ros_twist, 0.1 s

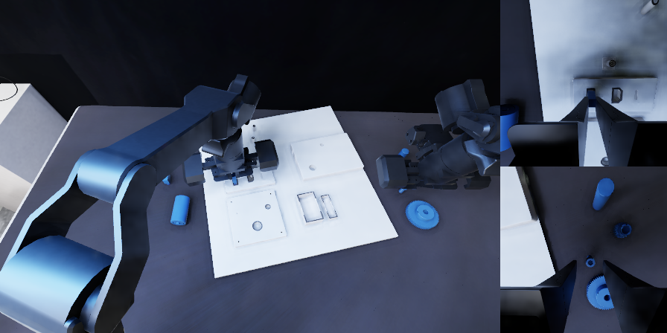R 389 -239 46, 21 1 -98, 2 -100 0, 32. L 397 142 43, 13 3 -99, 25 -97 1, 6. Camera 118 70 538, 52 6 -85, 5 -100 -4

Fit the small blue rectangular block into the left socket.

right_twist: {linear: {x: -0.001, y: 0.001, z: -0.021}, angular: {x: 0.00, y: 0.00, z: 0.00}}
right_gripper: {position: 0.033}
left_twist: {linear: {x: 0.004, y: -0.001, z: 0.000}, angular: {x: 0.06, y: -0.03, z: -0.01}}
left_gripper: {position: 0.000}
